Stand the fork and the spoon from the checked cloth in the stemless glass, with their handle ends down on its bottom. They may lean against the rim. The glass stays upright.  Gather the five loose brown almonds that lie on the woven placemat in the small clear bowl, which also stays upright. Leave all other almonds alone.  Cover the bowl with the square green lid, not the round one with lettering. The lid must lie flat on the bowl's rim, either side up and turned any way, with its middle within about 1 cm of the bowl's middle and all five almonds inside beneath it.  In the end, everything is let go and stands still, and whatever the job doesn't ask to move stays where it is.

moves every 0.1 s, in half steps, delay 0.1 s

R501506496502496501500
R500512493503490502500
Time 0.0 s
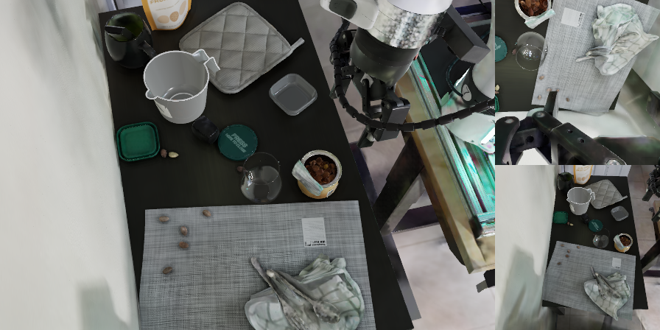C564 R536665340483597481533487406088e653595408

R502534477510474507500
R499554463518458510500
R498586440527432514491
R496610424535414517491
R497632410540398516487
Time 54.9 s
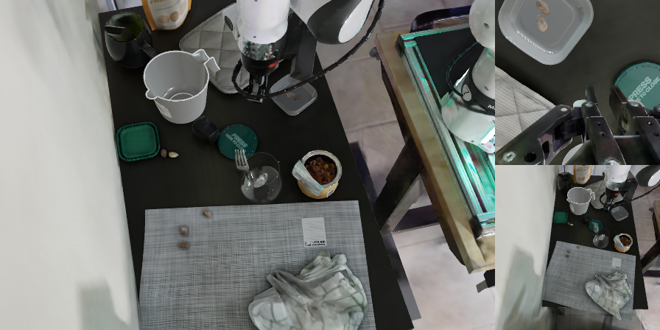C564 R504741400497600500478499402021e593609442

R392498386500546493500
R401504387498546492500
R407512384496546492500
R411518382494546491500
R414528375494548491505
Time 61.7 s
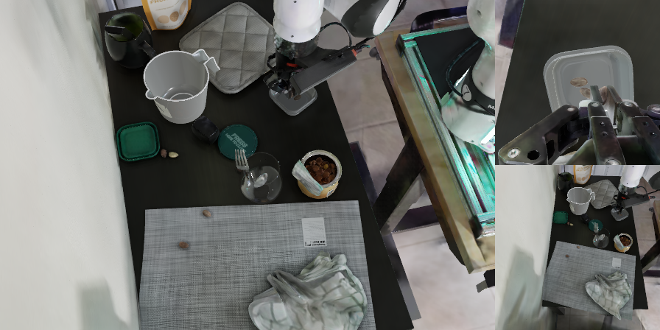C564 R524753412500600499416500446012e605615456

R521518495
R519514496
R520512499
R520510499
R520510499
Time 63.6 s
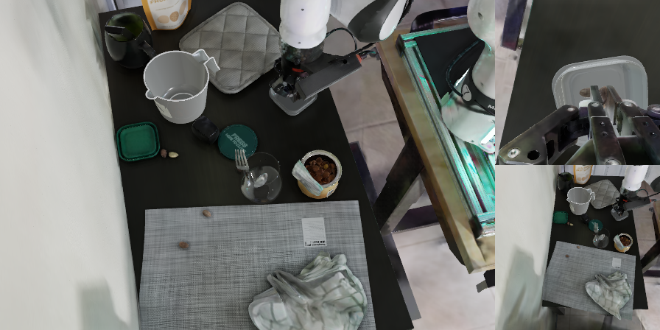C564 R527756411500600500415501448012e604614454

R499500497499500502510
R498494496499500502510
R497488498
R488472496500498500500
R479458495500496500500
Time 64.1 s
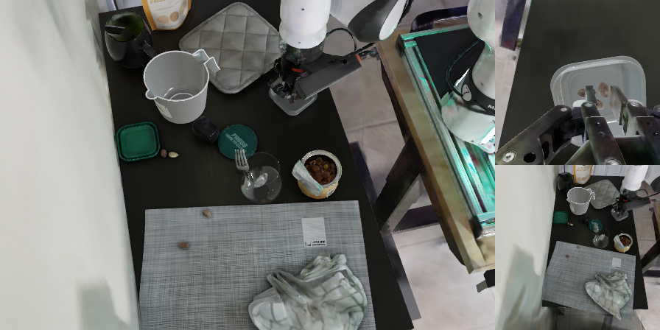C564 R526756411500600500415500448022e604614454

R453442494500488500500
R433432498501482498500
R402434490502474497500
R378440479501466496500
R359454453499460494500
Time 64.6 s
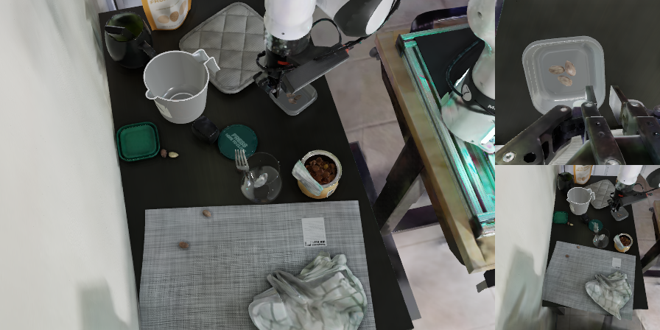C564 R515746409497600501419498441022e602613452

R350466432497456493500
R355482411496456492500
R363494400497454491500
R380502392495458489500
R393504391495460489500
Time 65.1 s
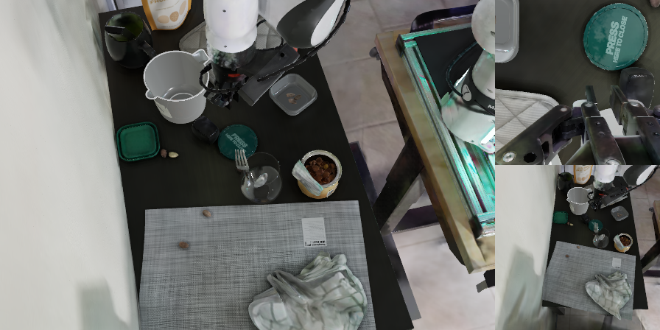C564 R489740395496600502437499422022e584621449

R406506391497462491500
R413506391497464491500
R419510382497462493500
R420512374497460493500
R429520360499456494505
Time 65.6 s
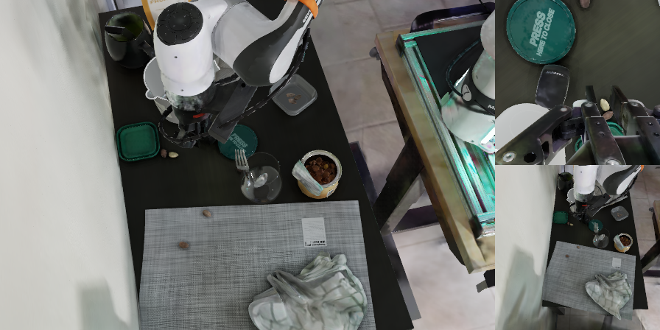C564 R474740373498600500457499410022e565632439

R435526352501454496505
R452536348501454496500
R468544346502454494500
R485552360501458496500
R493554373502462497500
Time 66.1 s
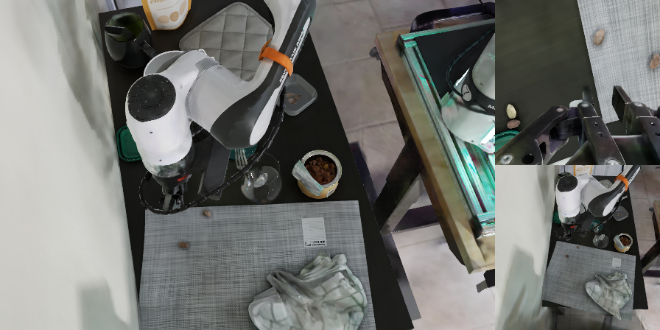C564 R467746343499600499483499401027e551643422

R496554404502470497500
R496550429502474497500
R490542459501482498500
R487536481501488498500
R483524496501492498500
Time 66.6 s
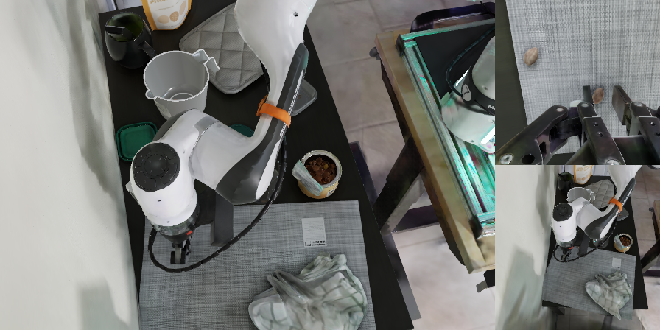C564 R470758325500600499500499400027e545652410

R482516502e492532497
R482506502e496526499
R484502501
R491502503
R492502504
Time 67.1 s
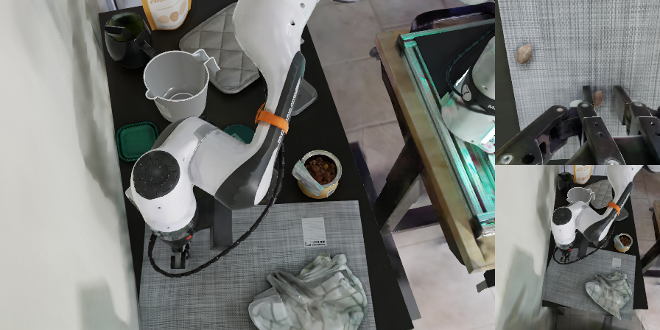C564 R469761324500600500502500400027e545655409

R495502507
R498502506
R498502506
R498502506
R498502506
R498502506
R498502506
R498502506
R498502506
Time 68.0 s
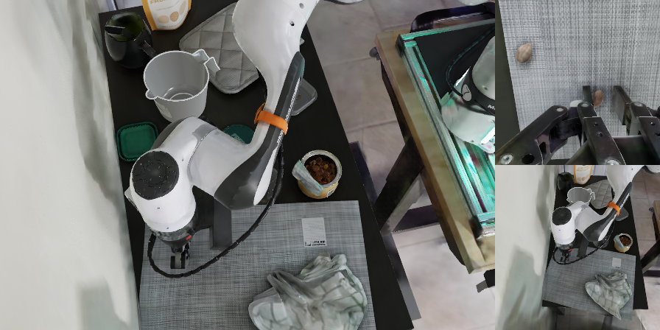C564 R469761324500600500502500400027e544656409

R498502506
R498502506
hold
hold
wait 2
R499502502502500501472
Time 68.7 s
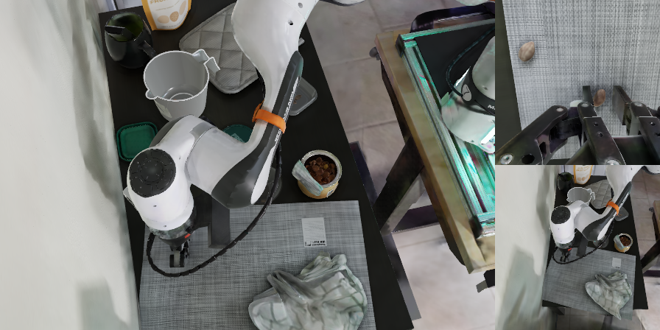C564 R469761325501600499503499400027e544657410

R499502502502500501472
R499502502502500501476
R500502500502502501486
R501496503502500501488
R501488503502500501488
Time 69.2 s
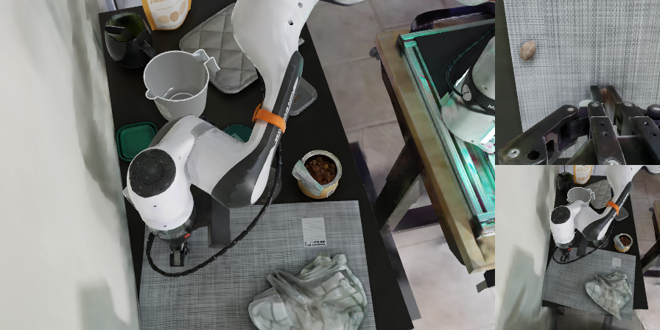C564 R469760325501600500503500400012e544657410

R498472513502498501488
R497456522502494501490e507482525
R492434546502486501490e514470544
R491412559499480502490
R492404578496472502490
R496404597496466502490
R504410613498460503490
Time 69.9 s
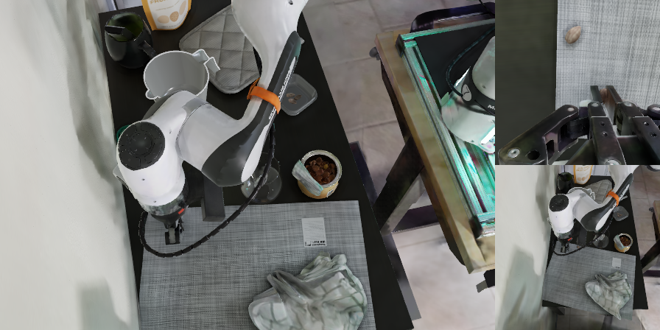C564 R465754336502600501512500401012e546655417

R512416620499458502490
R525424625501456503490
R535430624501454503490
R551434623501452503490
R561438623501452503490
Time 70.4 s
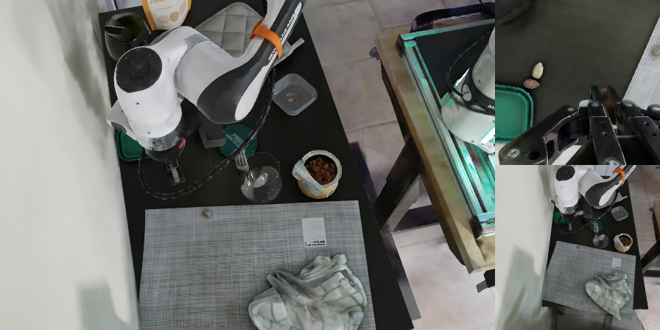C564 R464745361501600499536499407012e554650435

R578444615502452501490
R592450610503454502490
R609460603503452502490
R621466596502452504490
R630474590504452505490
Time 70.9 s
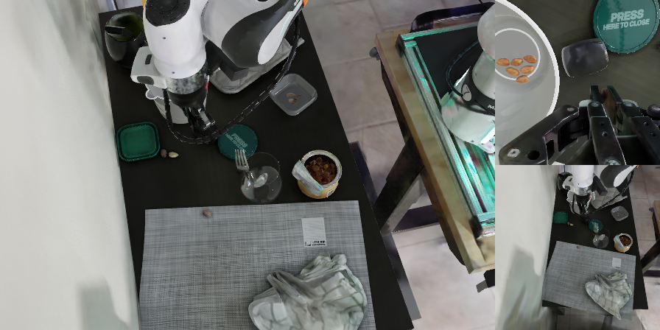C564 R476740385502600498561497420012e569644453

R636480585503452507490
R640486573503452507490
R640492565501452506490
R639500555501454506490
R637504551501454506490
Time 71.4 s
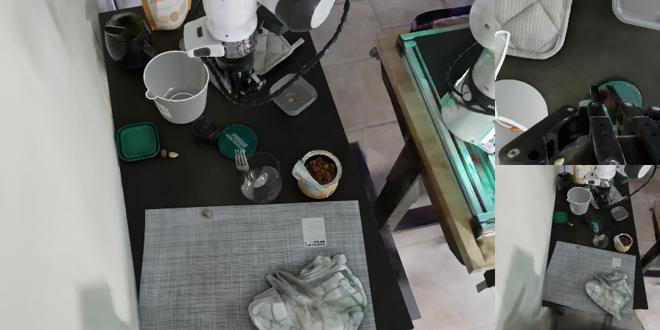C564 R498740404503600500580498440012e592640467

R631514542500458507490
R626522539498460506490
R607536525499466504490e600472506
R589546513499472504490e575476501
R564554498499480504490
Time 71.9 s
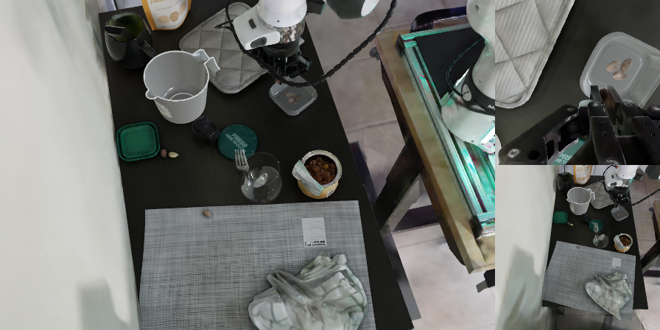C564 R519745415502600500592499461012e613640474

R547560491499486504490
R534550487499490502490
R524538487499494502490
R515522486
R510512482
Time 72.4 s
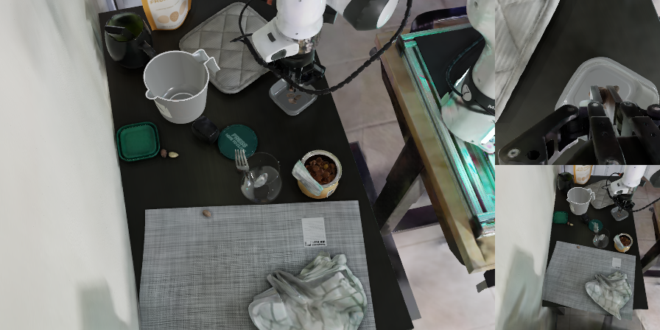C564 R526755416501600500594499467012e617641475

R507504483
R507500483
R507498483
R507498483
R507498483
R508500489
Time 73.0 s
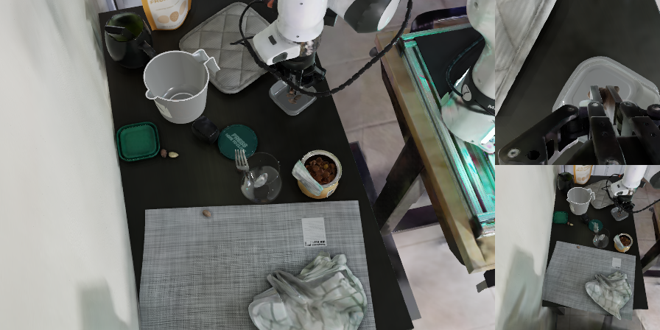C564 R526756415501600500595499468012e617641475

R506500495
R504500501
hold
hold
hold
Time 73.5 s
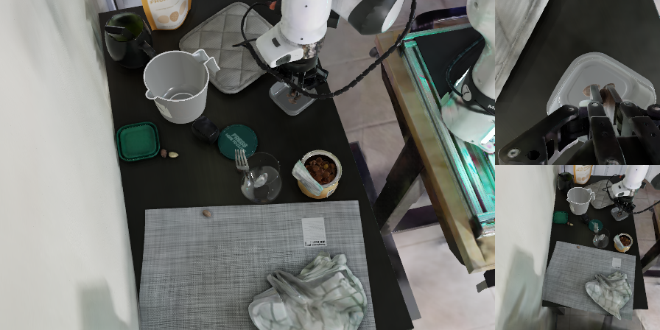C564 R527756415500600500595500469012e616639474

hold
hold
hold
hold
R499500497498500499514
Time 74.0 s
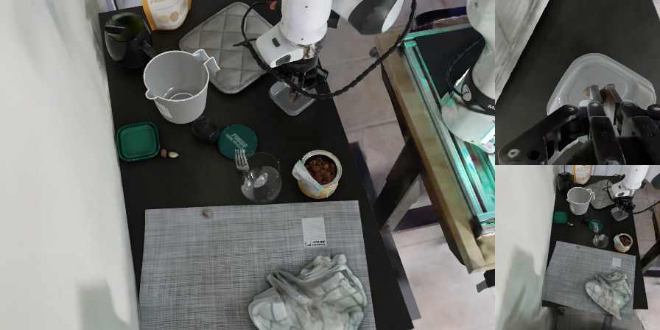C564 R527756415500600501595500468012e616638474

R499500497498500499510
R499494497498500499510
R498488496
R491470496498494499500
R483452496500490500500
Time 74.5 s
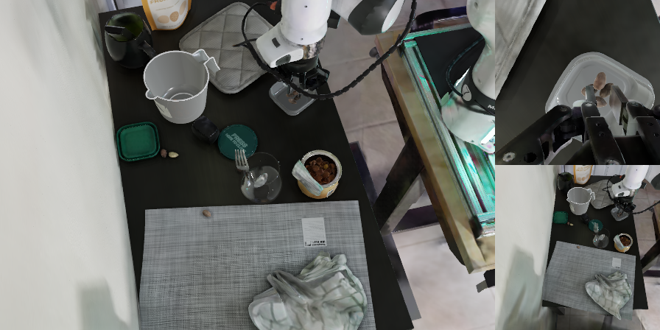C564 R527756414500600500595500468022e616638474

R469434493500480500500
R459424493503472499500
R439424489504456498500
R422430480504444498500
R404442467505432496500
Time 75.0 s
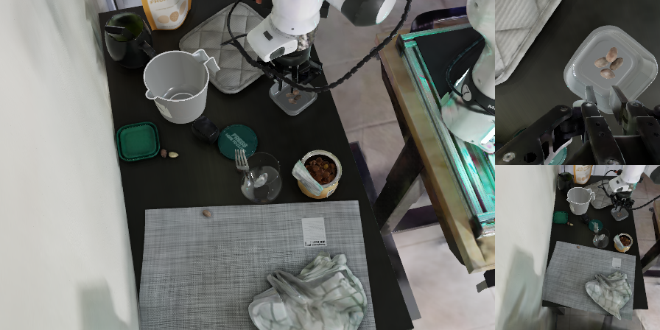C564 R520745410499600498598501481022e613637472

R392450456505426496500
R387460446503422495500
R384466439502420494500
R387474431500418493500
R389482425498416492500
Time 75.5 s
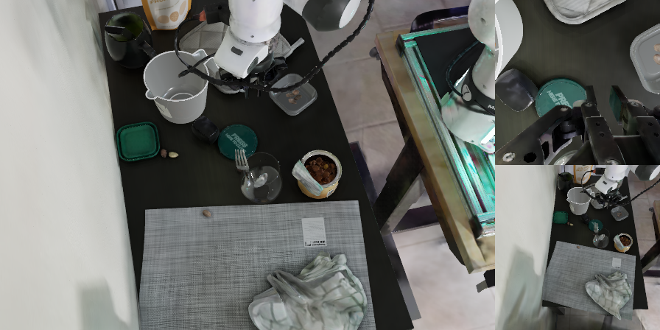C564 R501737400499600501596501527022e594637467

R396494418497416491500
R401500412495416489500
R414508403495418489500e388552434
R423512398496422488500e392552427
R438520393498428489505
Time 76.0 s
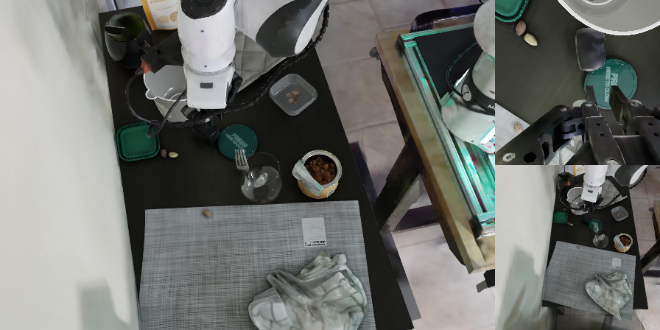C564 R482734382499600501570500571022e573642456

R449522391497436491505
R464532390497444491500
R475538392498452492500
R488548402498464492500
R495556409499472494500
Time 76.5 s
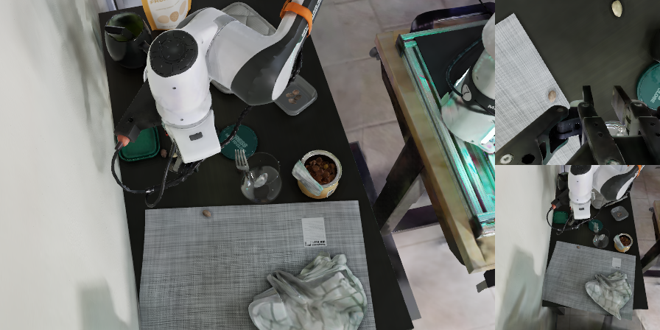C564 R476738358502600500540499592027e559648442

R501566425501480496500
R503574436499484497500
R504576456498490499500
R500576468498494499500
R499568484
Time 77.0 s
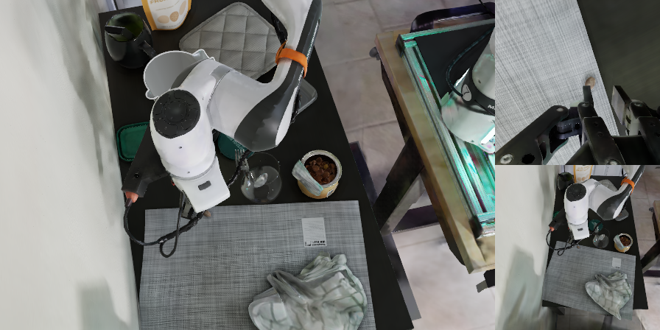C564 R479750344504600502529497596027e551654432

R497560493
R494544498
R493532500
R490520500
R488514499
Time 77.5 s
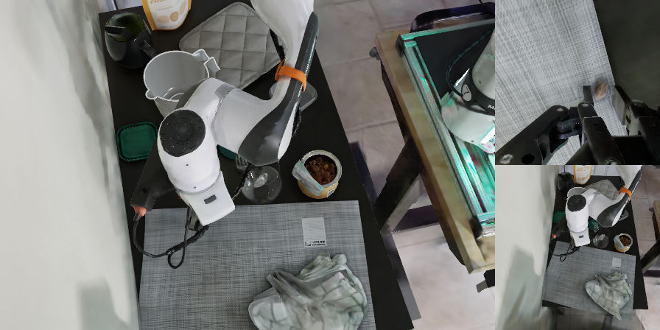C564 R481759342505600502528497596027e550659431

R490510500
R490508500
R492508502
R493506503
R493506503
R494506501
R494506501
R494506501
R496506502
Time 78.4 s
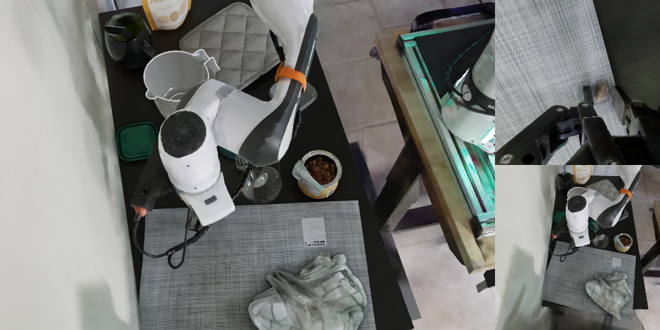C564 R480760343504600502528497596027e550660431

R496504502
hold
hold
hold
hold
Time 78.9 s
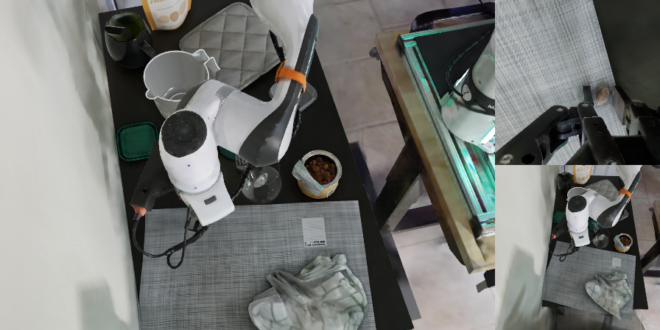C564 R480761343503600501529498596027e550660432

hold
hold
hold
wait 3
R502502501500498500473
R502502501500498500473
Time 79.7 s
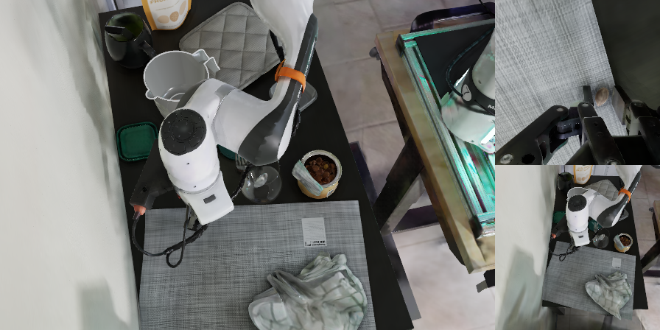C564 R480761343503600501529498596025e550661432

R503502502500498500477
R503502502501500498487
R503496502501500498488
R501488503501500498488
R497470505501500498488
R492452509
R486428520
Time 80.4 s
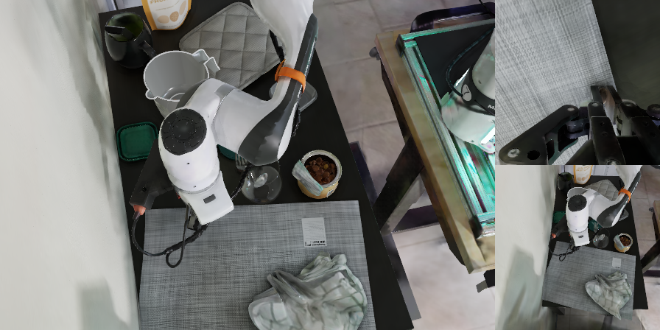C564 R479760343503600501529499596012e550661432

R481406528500502500490
R480398547501506498490
R480396564501512498490
R484404586504520498490
R491412601506530499490
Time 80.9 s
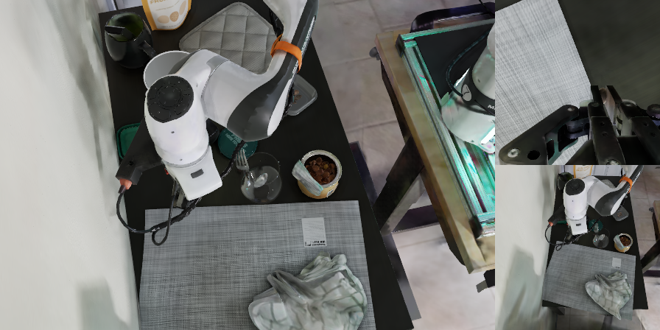C564 R475748350503600499534500594012e553658437

R506424611506544499490
R522434615506556499490
R542444615507568500490
R558452613507576500490
R575462603507584500490
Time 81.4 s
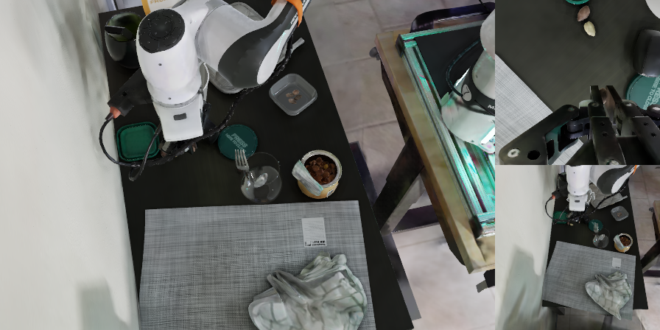C564 R473739372503600498561500579012e562651449

R585470595507590500490
R598478587508596503490
R605484583508602503490
R613490576506602502490
R616494571506600502490
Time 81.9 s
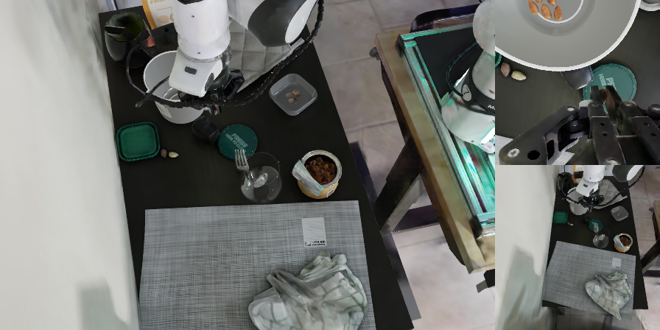C564 R485736392502600498595498532012e579645461

R618500565506598502490
R620506559507598500490
R620512554507596500490
R620518552506596499490
R615528545506590499490
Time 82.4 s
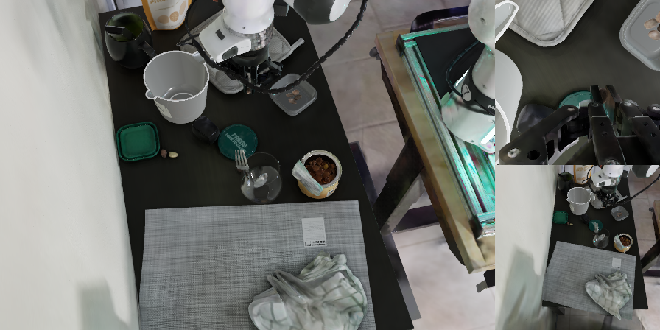C564 R503738405501600497596498472012e598638469

R610538542507586500490e586428482
R593550531507570500490e556438478
R578562525507558500490
R560570515508540498490
R546572510507528497490
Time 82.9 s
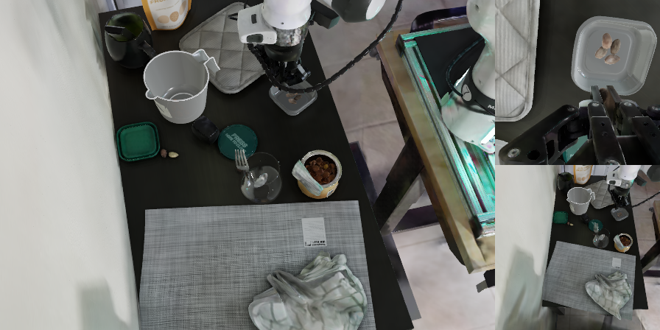C564 R519745411499600497573498432012e612633470

R533560506507518497490
R522548503506510499490
R516532501506506499490
R512522501506504499490
R510514502506504499490
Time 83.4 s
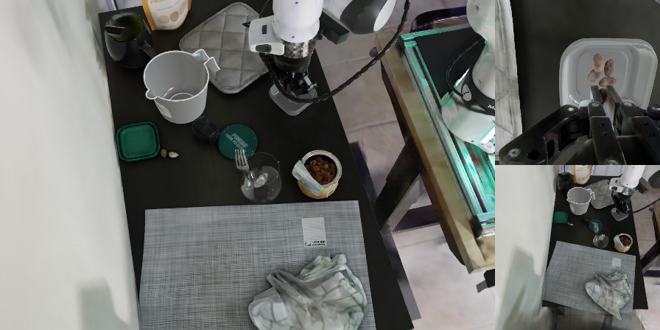C564 R523754412500600497568498426012e612634471

R509510501506504499490
R509510501506504499490
R510508502506504499490
R510508502506504499490
R509508504506504499490
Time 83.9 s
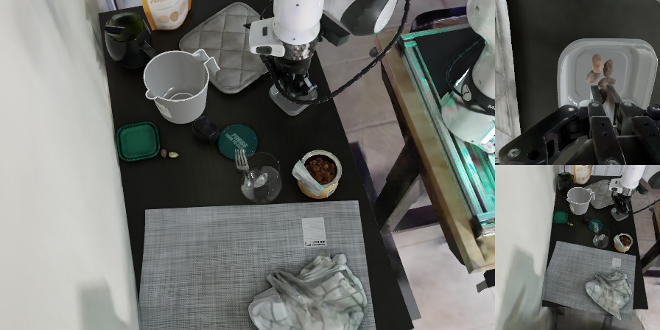C564 R523755411500600498567498426012e611634471

R505504506
R503502507
R501500506
R502500501
hold
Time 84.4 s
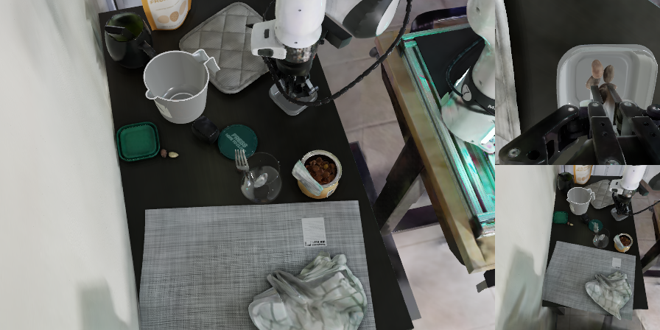C564 R524756412500600501566501425012e610630469

hold
R501500496
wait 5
R499500497498500499514
R499500497498500499510
R498494496498500499510
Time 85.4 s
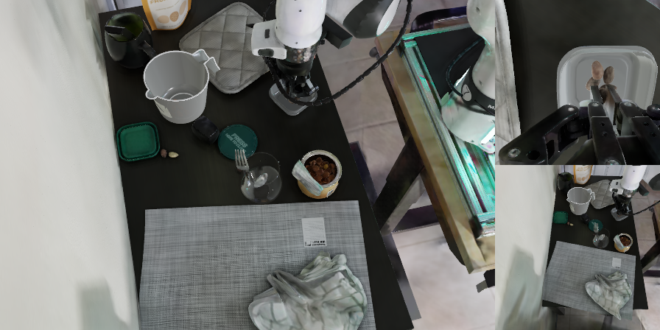C564 R524756412500600501566501425016e610630468

R498486496
R492468494498506499500
R485450494500512500500
R471432489504524501500
R462422491507536500500
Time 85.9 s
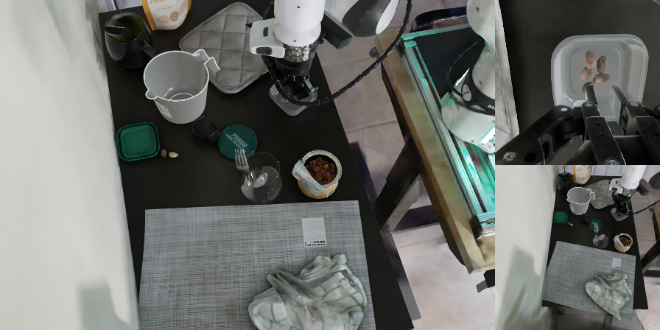C564 R523754410500600498564499423022e610630468

R445424481510554500500
R431430474513568499500
R414446462514580500500
R402456452517588500500
R397464445517592500505
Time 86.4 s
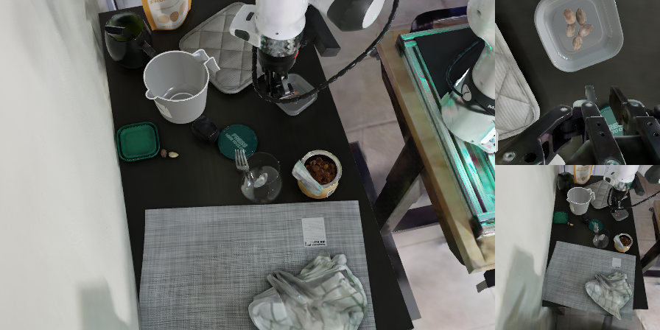C564 R512741402497600497529498404022e603627464

R394470446519594501505
R389478450518598503505
R385482452517600504500
R381486454515602506500
R377486453514602507500
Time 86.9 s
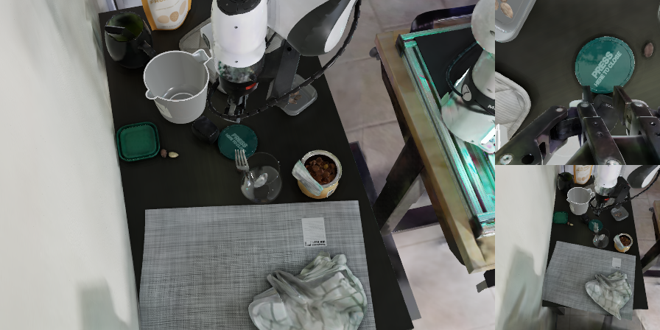C564 R493738388496600503469502405028e583624451

R375490459513600509500
R371494464513598509500
R373502475513592509500
R376510482511586508500
R380526490508576506505
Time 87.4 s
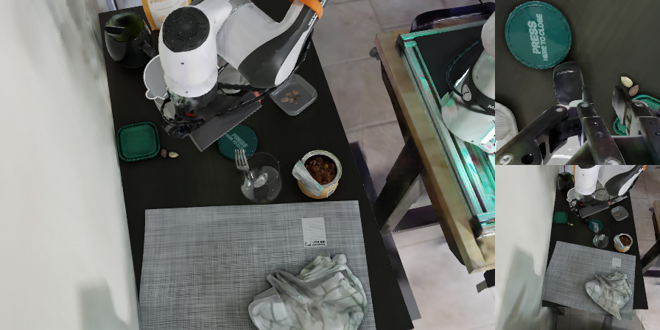C564 R472739380494599511419502441028e566627436

R386540496505568503505
R399556508503552502500
R413566517503540499500
R431566525503528499500
R442562528503518499500
